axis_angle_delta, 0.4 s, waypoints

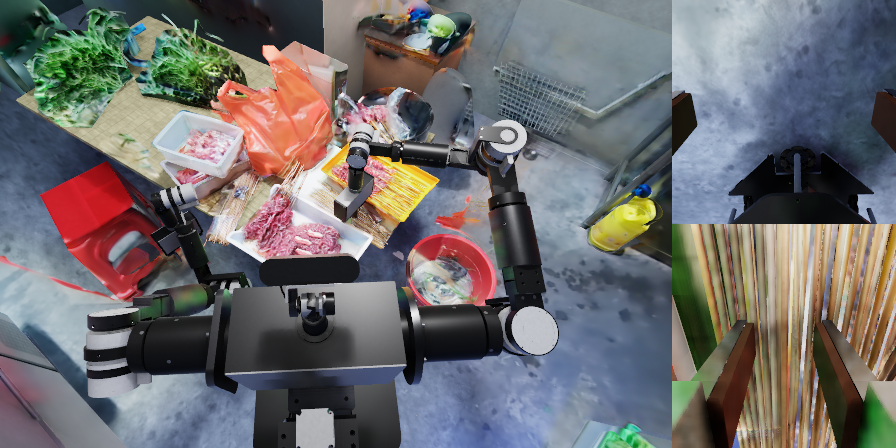R 432 -114 46, 0 0 -100, 75 -66 0, 24. L 408 471 -104, -7 2 -100, 66 -75 -6, 74. Camera -184 -32 1048, 51 -2 -86, -5 -100 0

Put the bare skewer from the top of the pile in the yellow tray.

right position: 0.0 0.0 -0.5; rotation: 0.45 -0.70 0.55 0.1; gripper: 2.5
